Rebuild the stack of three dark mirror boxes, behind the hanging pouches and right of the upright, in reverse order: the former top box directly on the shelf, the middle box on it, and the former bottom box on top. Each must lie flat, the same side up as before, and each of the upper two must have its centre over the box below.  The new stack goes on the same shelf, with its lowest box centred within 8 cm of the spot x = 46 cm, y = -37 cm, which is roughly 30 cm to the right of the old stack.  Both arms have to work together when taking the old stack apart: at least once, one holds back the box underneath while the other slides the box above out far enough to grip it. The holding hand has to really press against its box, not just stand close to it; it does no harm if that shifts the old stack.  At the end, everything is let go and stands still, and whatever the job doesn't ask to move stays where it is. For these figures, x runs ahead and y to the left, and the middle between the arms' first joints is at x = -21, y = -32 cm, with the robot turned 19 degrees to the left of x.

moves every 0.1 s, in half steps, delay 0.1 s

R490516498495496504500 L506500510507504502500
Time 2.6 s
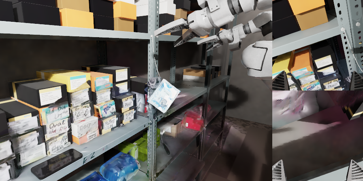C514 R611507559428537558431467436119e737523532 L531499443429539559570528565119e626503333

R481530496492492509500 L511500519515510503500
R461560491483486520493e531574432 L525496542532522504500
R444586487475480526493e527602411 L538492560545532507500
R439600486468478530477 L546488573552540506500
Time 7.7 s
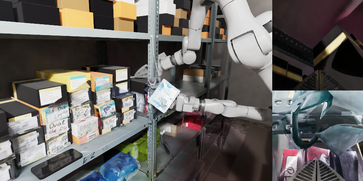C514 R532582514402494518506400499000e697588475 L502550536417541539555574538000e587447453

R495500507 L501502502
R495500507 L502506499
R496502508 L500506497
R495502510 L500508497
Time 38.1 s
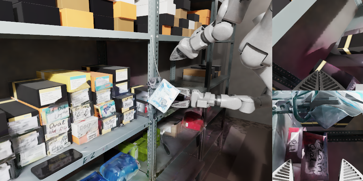C514 R554579519405500531500400500089e716577513 L550521508458542581579560510000e594445364

R500504500
R500506500
R500506500
R500506500
R500504500
hold
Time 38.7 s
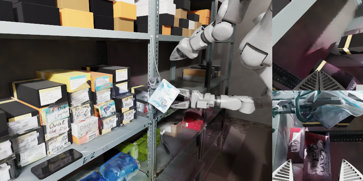C514 R554580519405500531500400501089e716578512 L550521508458542581579560510000e594445364

hold
R480502504500504500500
R460502508500508500500
R446494517
R443492525
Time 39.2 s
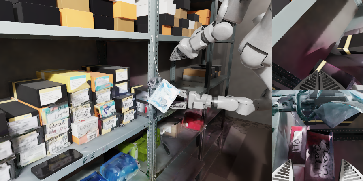C514 R550581520406501534499400501089e711582509 L550521508458542581579560510000e594445364

R451492526
R463490524e466518497
R479492512501500502492e482510494
R493498501498500501492
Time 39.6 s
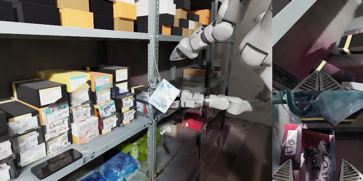C514 R541580525406500534500400501088e704586509 L550521508458542581579560510000e594445364

R497500500500500500484
R499502498499500498484
R499504498499500498484
R500504500499500498492
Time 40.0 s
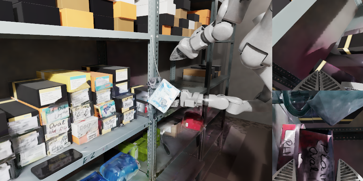C514 R541579525406500534501400501077e703586509 L550521508458542581579560510000e594445364

R500504500500500500492
R500500500500500500492
R500494500
R507484515
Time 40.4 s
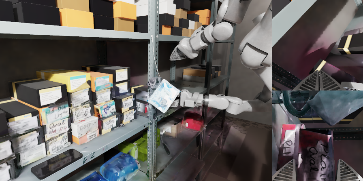C514 R541579525406500534501400501077e703586510 L550521508458542581579560510000e594445364

R515476530500498500490
R529472565500492500490
R542468590501488502490
R553468600507488502490e575388604
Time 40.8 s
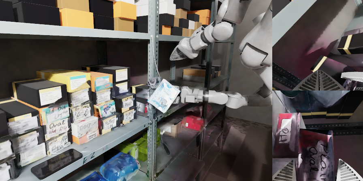C514 R544576536405502531500400504077e708579519 L550521508458542581579560510000e594445364

R554474598507486499490e573368590
R561488590503484497490
R564502582502484496490
R584520562500482494490e567432467
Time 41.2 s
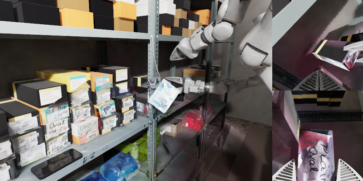C514 R555567560403498525502400500077e721556535 L550521508458542581579560510000e594445364

R606532554496482495490e572482424
R636546555493486495490e570492412
R641544549496488495490
R631532541497486497490
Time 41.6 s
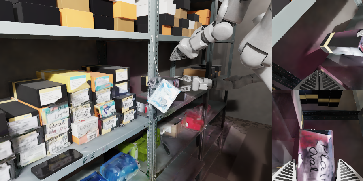C514 R575569572401499513501400500077e732548528 L550521508458542581579560510000e594445364

R621522541497486500490
R600522541497484500490
R582522538499482498490
R546518527500488500490
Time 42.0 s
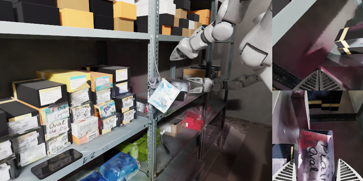C514 R598575581400501503499400502077e735545525 L550521508458542581579560510000e594445364

R519512516501494502490
R503512500
R499508498
R499506496
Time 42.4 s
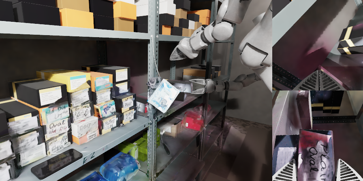C514 R603577585400501499499400502077e732545530 L550521508458542581579560510000e594445364

R499504496e496512498
R499504496e497512497
R499502496
R500502494
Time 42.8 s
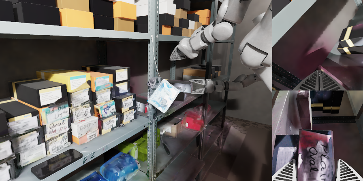C514 R602577585400500499500400501077e731546529 L550521508458542581579560510000e594445364

R500504494
R499502496
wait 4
R502502499500498500518
R500502500500500500518
R500500500500500500512
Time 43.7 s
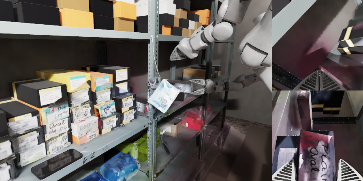C514 R603578584400501498499400501085e731546529 L550521508458542581579560510000e594445364

R500496503
R501494504
R500496503
hold
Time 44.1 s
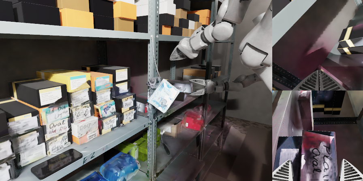C514 R603578584400501498499400501091e732546529 L550521508458542581579560510000e594445364

R512496498
R523498496
R545502485
R562504477
R544506447499502498500
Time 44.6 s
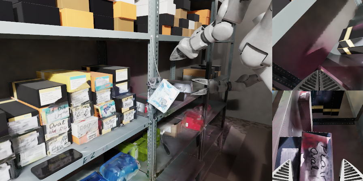C514 R608578583400500498500400500091e734546525 L550521508458542581579560510000e594445364

R524506422499502496500
R491510408499502493500
R467512405499504493500
R438506408498504494500
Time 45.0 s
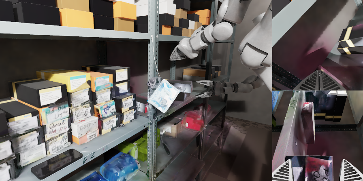C514 R610579567400503498497400500091e740545513 L550521508458542581579560510000e594445364

R419508411498504494500
R409506414500504494495
R406500420500504494495
R398486445502504496495
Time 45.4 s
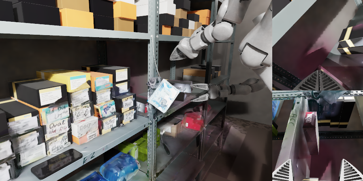C514 R593581548400509501491400502089e742547506 L550521508458542581579560510000e594445364

R391476467502502496500e467546541
R383462494e447552574
R375446514503502500500
R373442521
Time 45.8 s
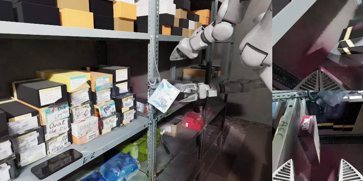C514 R571578542401513503487401503086e734554515 L550521508458542581579560510000e594445364

R372440522506500500500
R372438525
R371428530507502502500
R367420534507502502500
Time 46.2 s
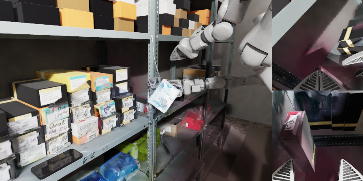C514 R547573544401516503484401504086e715561536 L550521508458542581579560510000e594445364

R361414537505504503500e340574543
R361414531505504503500e335570524
R372422519502502506500
R399466501501502504500
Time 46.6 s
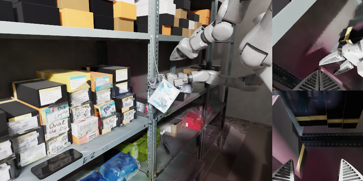C514 R522565548402518505482402503086e689573544 L550521508458542581579560510000e594445364

R419502488501502502500
R434530477500502497500
R441538477
R458530481
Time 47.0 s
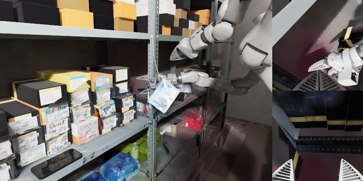C514 R506568545402519506481402502086e671578542 L550521508458542581579560510000e594445364

R471518488499502498500e469516476
R486506496e483512483
R496502495
hold
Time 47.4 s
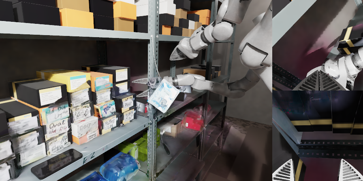C514 R501571542402520506480402503086e666581538 L550521508458542581579560510000e594445364

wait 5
R503508497
R506514495
R514518491
R519520489
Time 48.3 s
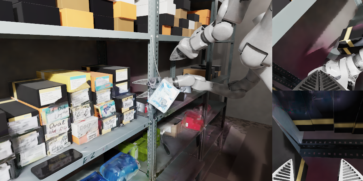C514 R502573542402520507480402503086e667581538 L550521508458542581579560510000e594445364

R522520489
R525520492
R529520491
R532520489
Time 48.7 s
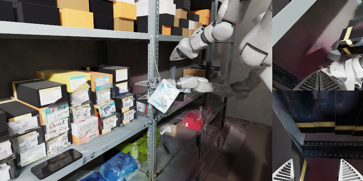C514 R506574540402518506482402502084e672582537 L550521508458542581579560510000e594445364

R537520487
R538520486
R538520486
R538518486
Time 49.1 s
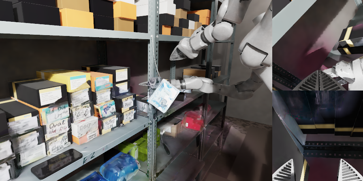C514 R513575538402518507482402502083e679582536 L550521508458542581579560510000e594445364

R540518485e540502485
R540518485e540502485
R540520482
R540518482
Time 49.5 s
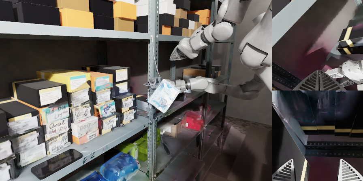C514 R520575536402518507482402502083e686581534 L550521508458542581579560510000e594445364

R540518482
R538518483
R540518485
R540518485
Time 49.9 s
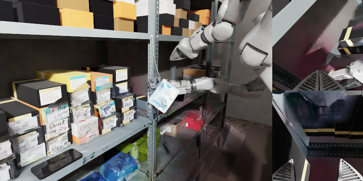C514 R527575533402518507482402502083e693580533 L550521508458542581579560510000e594445364

R540518485
R538516483
R540518482
R540518482
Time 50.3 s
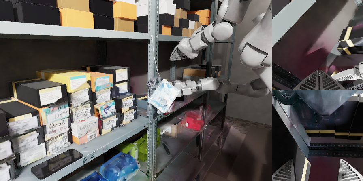C514 R535575530402518507482402502083e701577532 L550521508458542581579560510000e594445364

R540514482e541484486
R540510482e541482486
R541494481
R543478479
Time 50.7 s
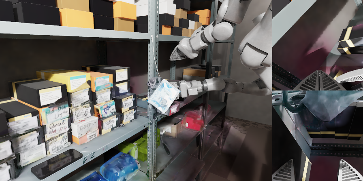C514 R542574527402519507481402502083e709573531 L550521508458542581579560510000e594445364

R547478478
R550486476
R548498473498508504500
R544506471498514510500e546508430
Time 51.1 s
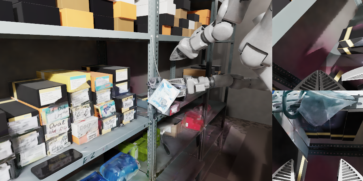C514 R551569524402518508482402501083e718566530 L550521508458542581579560510000e594445364

R561504461497520515500
R582504449500526518500
R592514441498522513500
R592520441495514507500
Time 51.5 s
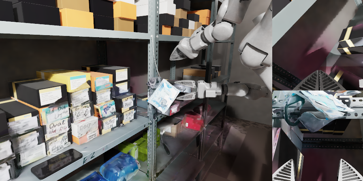C514 R564567515403505522494400500083e729565511 L550521508458542581579560510000e594445364

R569540455495510504500
R547554468497508503500e531470434
R515570490e504504446
R493584504500504500500
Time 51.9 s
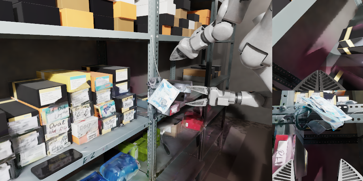C514 R576575507404502528499400501083e738558497 L550521508458542581579560510000e594445364

R482584513
R478580514500502503500
R481560508
R485542504
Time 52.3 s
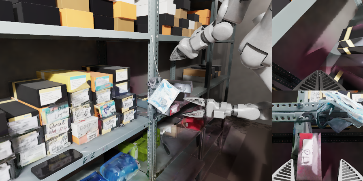C514 R573591509405501530499400501083e734564492 L550521508458542581579560510000e594445364

R493518501e490512485
R496506498e495506488
hold
hold
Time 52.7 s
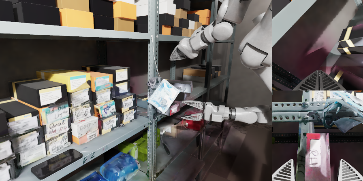C514 R572595510405501530499400501083e732567490 L550521508458542581579560510000e594445364

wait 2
R481500506498504501500
R465500511498508501500
R454496523501506502500
R451496531
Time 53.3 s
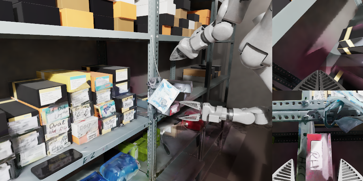C514 R567596511406501533500400502083e729570487 L550521508458542581579560510000e594445364

R457494526
R464496523
R480498514500502500492e484514493
R494498508500502500492e492504491
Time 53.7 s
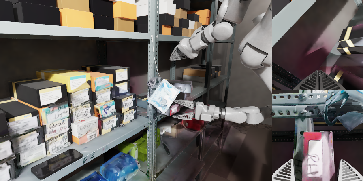C514 R560595515406500534500400501082e723576487 L550521508458542581579560510000e594445364

R498498504500500500484
R500500503500500500484
R501502502500500500484
R501504502502500499484
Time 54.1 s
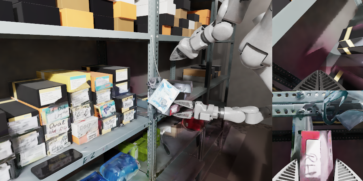C514 R559595516406500534501400501067e722576486 L550521508458542581579560510000e594445364

R501504502500500500492
R500502500499500498492
R501498502499500498492
R503494503
